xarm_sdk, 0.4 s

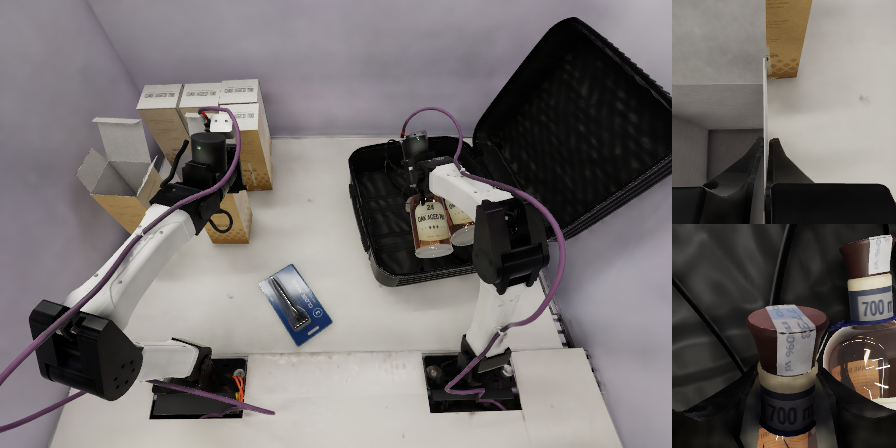R 477 -253 94, 63 -27 -73, -2 -94 33, 33. L 402 229 245, 87 1 -49, 1 -100 0, 3. Camera -108 10 852, 52 -2 -85, -1 -100 1
right.set_servo_cartesian([477.0, -253.1, 94.2, 155.4, -36.8, 14.2])
right.set_gripper_position(296)
left.set_servo_cartesian([402.5, 229.1, 244.6, 179.9, -61.0, 0.6])
left.set_gripper_position(31)

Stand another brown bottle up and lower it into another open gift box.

right.set_servo_cartesian([475.4, -250.9, 139.9, 154.3, -47.1, 14.3])
right.set_gripper_position(0)
left.set_servo_cartesian([403.8, 241.2, 243.7, 179.7, -61.9, 1.6])
left.set_gripper_position(1)
